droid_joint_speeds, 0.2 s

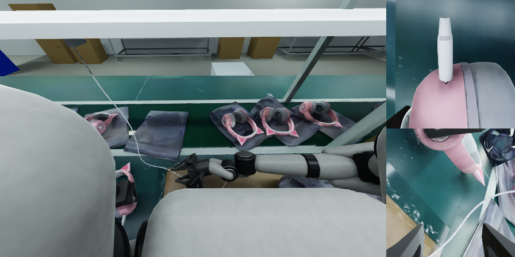R joints -34 49 -83 -124 -32 -11 -13, 254 127 107, -5 92 -38, 56 34 75, 44. L joints -67 102 -104 -124 -77 -37 -15, 178 297 58, -1 -19 -98, -20 96 -18, 61. Torso joints 561. Base. Camera 65 62 552, 69 0 -72, 0 -100 0

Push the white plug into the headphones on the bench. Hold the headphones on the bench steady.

[-0.06, 0.56, 0.07, -0.34, 0.67, 0.41, 0.01, 0.50, -0.01, -0.16, -0.10, -0.17, -0.41, -0.08, -0.22, 0.50, 0.000, 0.000, 0.000, 0.00]
